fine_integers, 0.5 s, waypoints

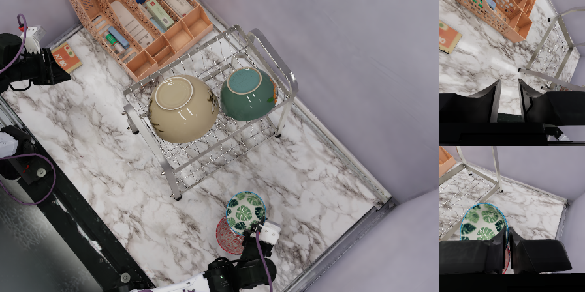R 401 -371 246, 86 42 -30, 45 -89 3, 4. L 250 324 241, 75 -5 -65, 42 -73 54, 35. Camera 222 -401 1592, 16 19 -97, 75 -66 0
40103,-37115,24573,-22787,-5635,-16866,412,24954,32407,24080,24145,9109,10740,3497

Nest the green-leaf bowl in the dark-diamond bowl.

36535,-38332,20786,-23854,-1672,-13226,0,24972,32400,24094,24151,9098,10741,3550
